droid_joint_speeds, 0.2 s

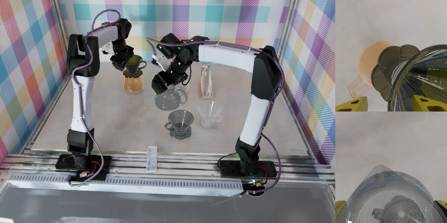R joints 58 87 83 -54 6 9, 219 10 221, 37 38 -85, 73 -68 0, 72. L joints -13 114 105 -54 -6 -75, 478 214 162, 44 1 -90, 81 -44 39, 41. Camera -695 -44 843, 77 4 -63, 5 -100 0

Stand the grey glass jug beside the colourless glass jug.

[-0.22, -0.10, -0.08, -0.02, 0.01, 0.02, 0.52, 0.00, -0.06, 0.08, -0.16, 0.03, 0.04, 0.55]
